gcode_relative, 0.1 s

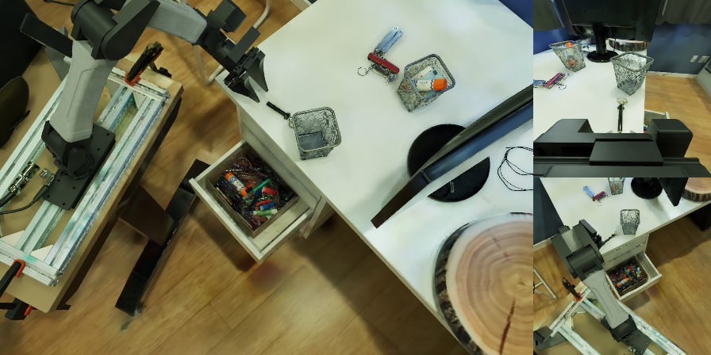R 271 360 39, 90 -16 -41, -17 -99 2, 34. Camera 508 -100 1031, -12 26 -96, 90 43 0

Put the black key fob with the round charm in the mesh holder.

G91 G1 X3.2 Y-0.1 Z-2.6 A0.0 B0.1 C0.0 S33.3
